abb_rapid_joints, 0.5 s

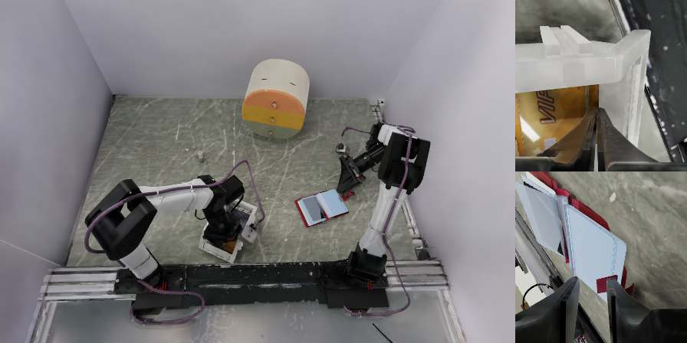R joints -17 135 95 -88 -39 -51, 292 -309 34, -27 74 -61, 21 -58 -79, 24. L joints -49 93 50 -53 31 63, 98 102 30, -43 -28 -85, -87 39 31, 0. Camera -175 35 938, 51 -5 -86, -3 -100 4
T_ROB_R: MoveAbsJ [-17.4,135.4,95.4,-88.2,-38.8,-50.8], vmax, fine, tool0;
T_ROB_R: g_MoveTo 23.8;
T_ROB_L: MoveAbsJ [-48.7,92.9,50.3,-52.5,30.5,62.9], vmax, fine, tool0;
T_ROB_L: g_MoveTo 0.0;

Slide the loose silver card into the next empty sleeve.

T_ROB_R: g_MoveTo 24.5;
T_ROB_L: MoveAbsJ [-49.0,92.5,49.1,-51.3,30.3,62.7], vmax, fine, tool0;
